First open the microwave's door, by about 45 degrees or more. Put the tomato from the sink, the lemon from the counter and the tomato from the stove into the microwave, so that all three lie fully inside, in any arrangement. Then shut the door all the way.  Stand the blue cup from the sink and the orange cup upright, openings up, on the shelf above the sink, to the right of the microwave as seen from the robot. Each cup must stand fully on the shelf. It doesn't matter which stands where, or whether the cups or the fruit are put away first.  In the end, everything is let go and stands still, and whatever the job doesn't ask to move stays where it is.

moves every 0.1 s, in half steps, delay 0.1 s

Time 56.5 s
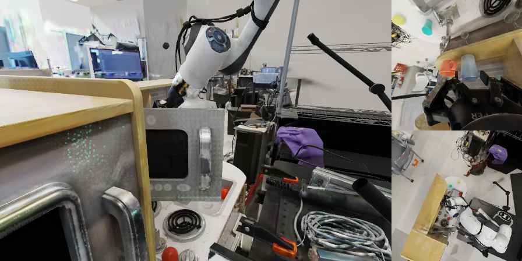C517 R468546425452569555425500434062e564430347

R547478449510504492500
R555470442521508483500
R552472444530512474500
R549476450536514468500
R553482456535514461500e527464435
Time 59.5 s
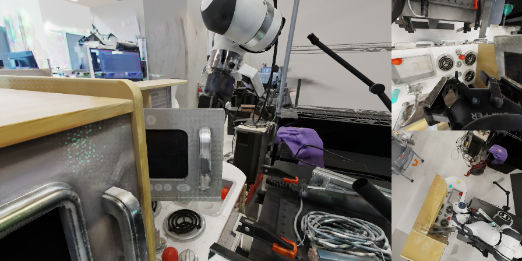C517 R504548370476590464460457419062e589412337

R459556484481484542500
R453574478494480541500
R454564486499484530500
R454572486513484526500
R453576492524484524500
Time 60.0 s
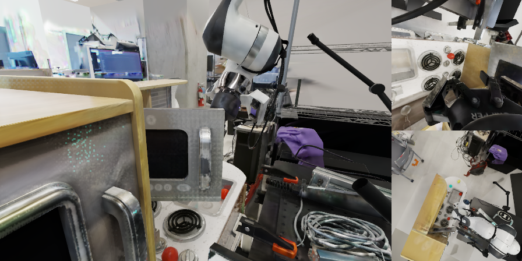C517 R502557363462578451482442421062e583416343

R457562498522488519500
R461572493527486517500
R460580491534484518500
R463564499528490515500
R465574491529488513500
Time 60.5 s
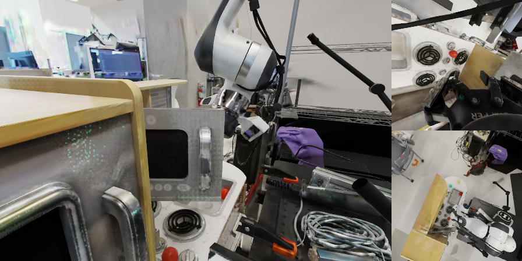C517 R498568358458581458500454411062e576420345

R462580491534486513500
R465566499528490511500
R464578497529490509500
R462586496529488509500
R462588496529488509500
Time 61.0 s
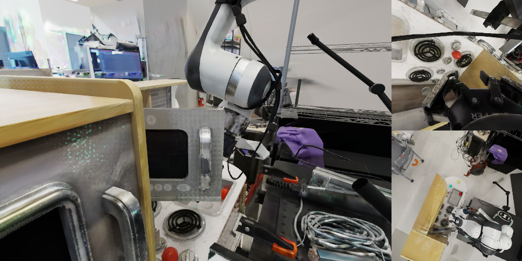C517 R495578353456584467514470406062e568426345

R462598496524492505500
R462600500521494503500
R464596506517498501500
R468588512515500500500
R476568520512502499500
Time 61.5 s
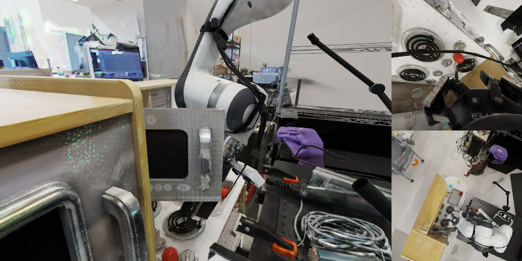C517 R490593348454585473523482404062e558435346

R477558520509504500500
R478550523507506499500
R481548522507506499500
R482546520505506498500
R484544517505506498500
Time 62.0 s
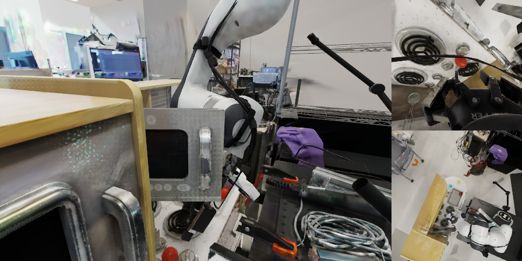C517 R489598348455585474524484404062e554441346

R485542518505506498500
R485542518505506498500
R485540518505506498500
R487534518504506500500
R490530517504506500500
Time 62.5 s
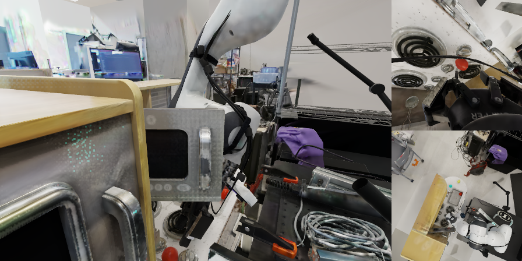C517 R487602347455586474525484404062e551444345

R490524517504506500500
R490522517504506500500
R490520517504506500500
R492520518503506499500
R493518515503506499500
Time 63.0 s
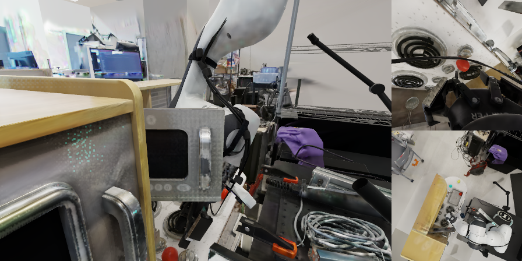C517 R487604348455586476523486404062e550446345

R495514511
R498508505
hold
hold
R502496501
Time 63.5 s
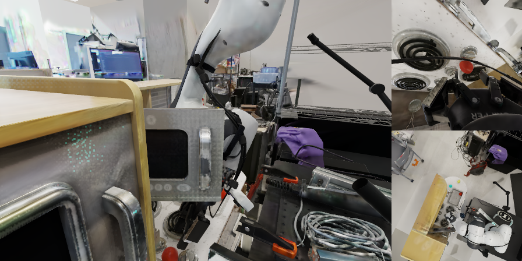C517 R486606349454586477522486403062e549447345

R502496501
R503496499
R503496499
R503496499
R503496499
R503496499
R503496499
R503496499
R501496498
R501496498
R501496498
R501496498
R503496499
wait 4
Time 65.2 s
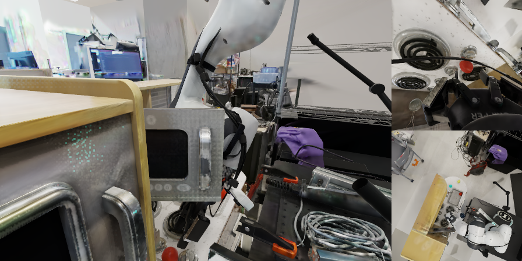C517 R486605350454586478522486403062e549447344

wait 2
R489518495
R480536491
R472552485
R464568483
R464572488
R465572495
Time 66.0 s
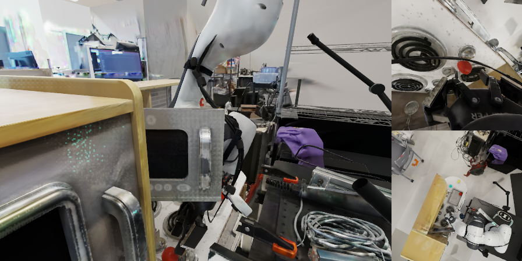C517 R484608347455586477521486403062e547450343

R472556503
R479542508e479542488
R484530510
R487522509
R487520505
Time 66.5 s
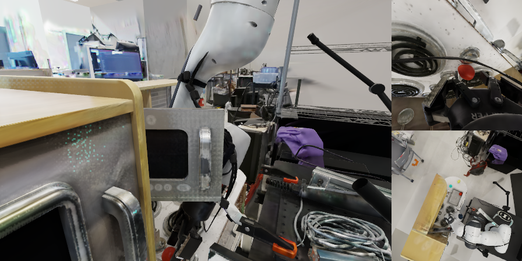C517 R482614346455587478522487403062e544455342

R488518503
R490518502
R496516500
R498510499498500499460
R498504499500500500460
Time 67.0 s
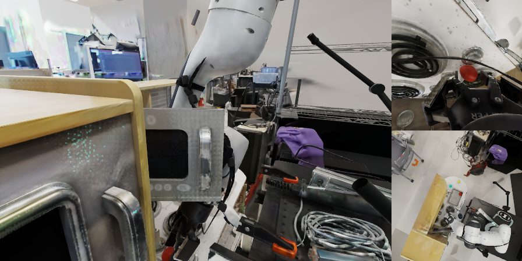C517 R480616346454586478522486403060e543457341

R500498500500500500460
R500496500500500500460
R501494498500500500460
R503496499500500500460
R503496499500500500460
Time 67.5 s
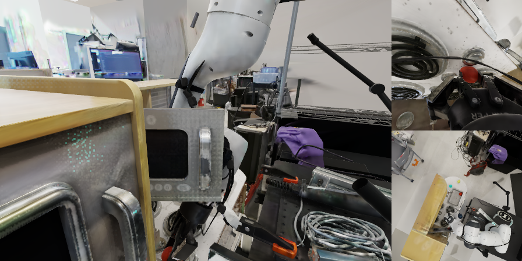C517 R480617347454586478522486403042e543458341

R503496499
R503496499
R503496499
R503496499
R512478503
R521460507
R530428511
R536402517
R535390516
R534388513
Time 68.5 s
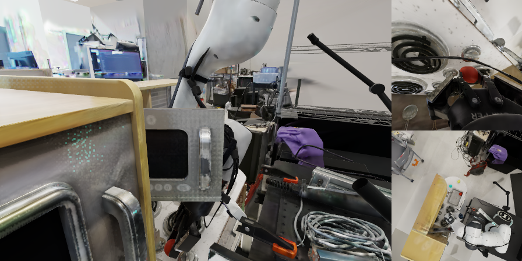C517 R483608348454586478521487403042e546451341

R528418506e545426494
R522448499e531452494
R520476496
R515492496
R512498499
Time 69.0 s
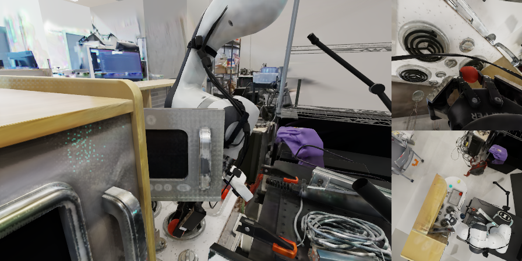C517 R485598349453586478520487403042e551441340

R509498500
R504496500
R502496501
R501496503
R499496502
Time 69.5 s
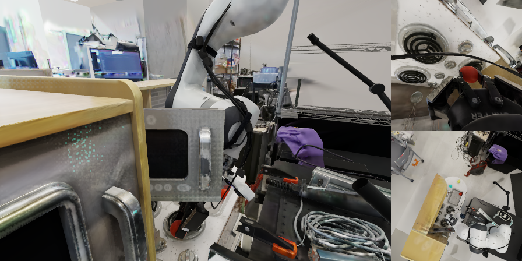C517 R486598349454586477522486403042e551441340

hold
hold
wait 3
R489478504499504506490
R480456506500506515490
R463418509497512530490
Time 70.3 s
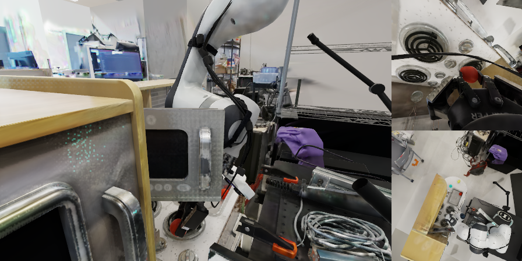C517 R485596350453586478521487403042e553439340

R449386512497516540490
R442362515495518548490
R440350521496518553490
R440346521497518556490e566428471
R442346522497518556490e562436469
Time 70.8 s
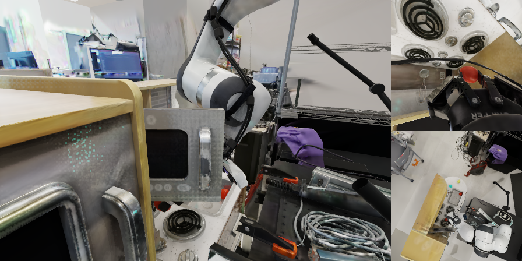C517 R475578351433572481514486402042e560430339

R437350517497516554490
R431354510496516553490
R422384506498512543490
R416414506500510533490
R421444504504506526490e483508475
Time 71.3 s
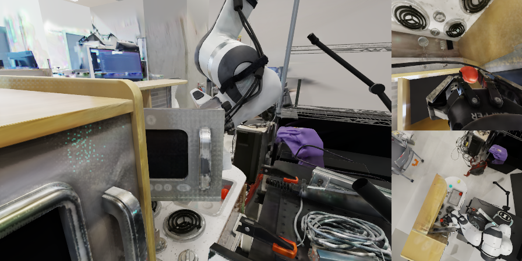C517 R463553353414548485508484402042e569422335

R410472501505504518490e461524474
R399492500506504511490
R399506500504504506490
R394520502503504503490
R389528507
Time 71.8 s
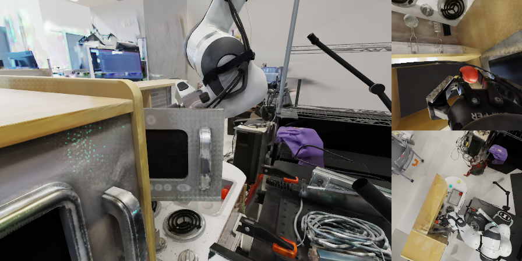C517 R450545351409540486509484402042e566423332

R396530507504504500490e429562477
R390532505e427568471
R389532502
R401530501
R409532502504504500490
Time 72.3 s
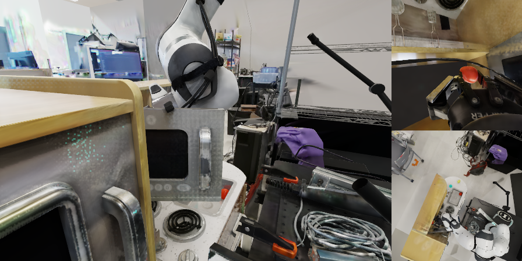C517 R435547349409540486509484402042e558430329

R418532506504506500490
R432530509504506502490
R439532508
R448534507
R457532507e465544480
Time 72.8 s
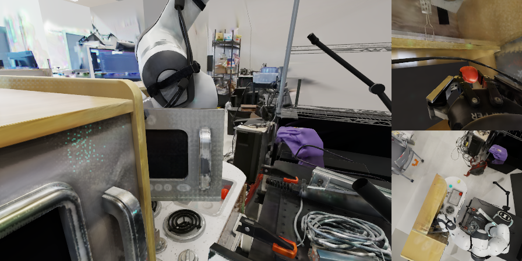C517 R425549349409539486508485402042e552437328

R462530507e468542479
R463530503
R462528500
R466526502
R473524505
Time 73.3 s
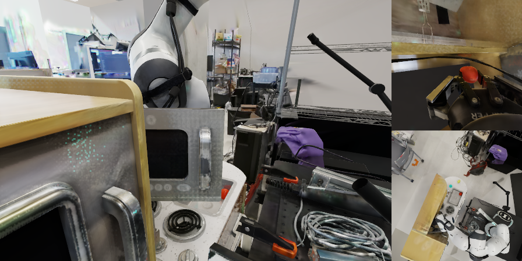C517 R421551348409540486508484402042e549440327

R479520508
R485516509
R490514507
R490514507503502499516
R491514505503502499516
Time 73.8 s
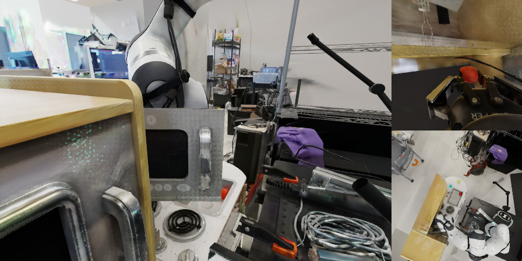C517 R421552349409540487508484402042e548441327

R491514505504502500516
R489514504504502500511
R490514502
R490514502
R490514502
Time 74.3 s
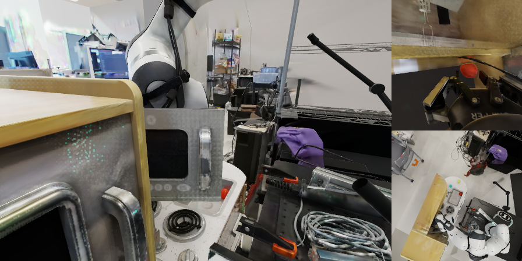C517 R421552349409540487507484401058e548442326

R490512502
R492508503
R494504504
R497500503
hold
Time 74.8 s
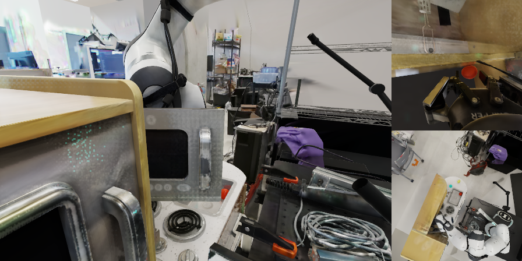C517 R419554349409540488507486401058e547443325

hold
hold
hold
hold
hold
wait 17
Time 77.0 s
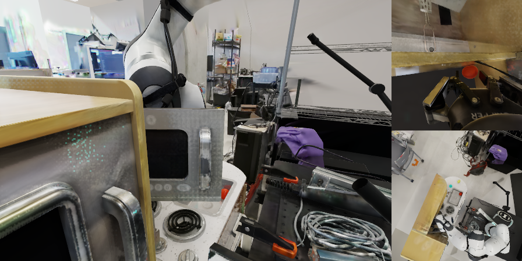C517 R419554349409540488507486401058e547443325

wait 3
R527496504
R551490508
R578484512498498495500
R593478512494498493500
R602472512493496490500
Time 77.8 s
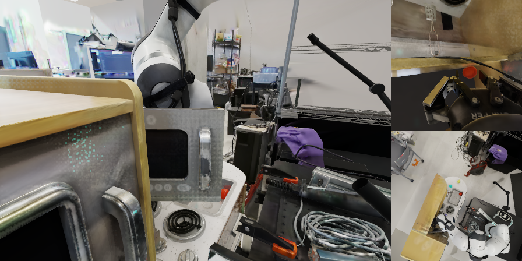C517 R426554351410542489505486401058e550440326

R578474503494494493500
R579476501490494484500
R583482501486494478500
R591486504483494470500
R596488511482496468500
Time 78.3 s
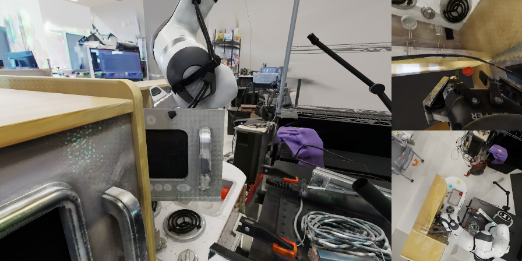C517 R441552353415551486506483402058e558430328

R598490516481498465500
R594492516483500466500
R586508524485504465500
R580524532486508463500
R572534535488510464500
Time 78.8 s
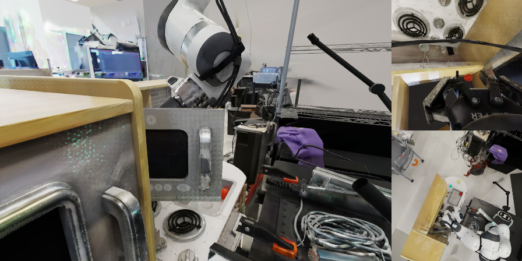C517 R459552357428566481502474403058e566423330

R563544544490512465500
R556550552492516465500
R552554559493518466500
R534544546496514474500
R533546553498514475500
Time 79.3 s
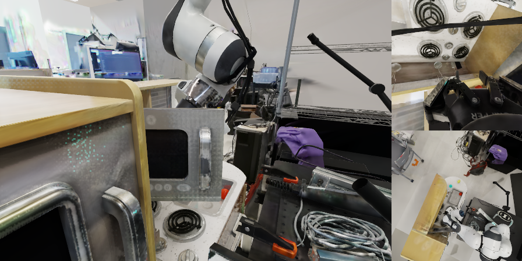C517 R472560366442580482489471405058e567423332

R536550560500514471500
R544554573502516468500
R534546564501516474500
R534546566501516474500
R536548569504516473500
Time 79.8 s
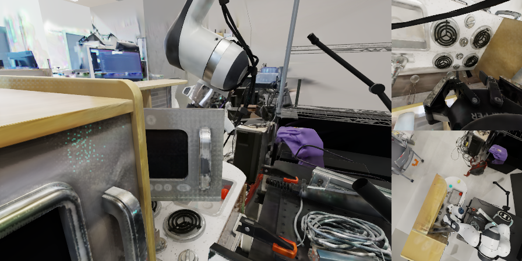C517 R480566374453587486479473406058e565424333

R541550578505518469500
R531544567505516474500
R531544567507516475500
R529546571508516473500
R534550579511518470500
